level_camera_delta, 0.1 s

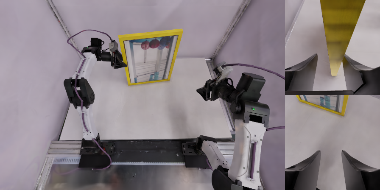R 275 527 346, -44 43 79, 87 0 49, 41. L -129 611 612, 96 25 14, 14 2 -99, 49. Camera 856, -2 86 51, 100 3 0

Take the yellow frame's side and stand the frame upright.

R500500500500500500499 L501502499498501498501
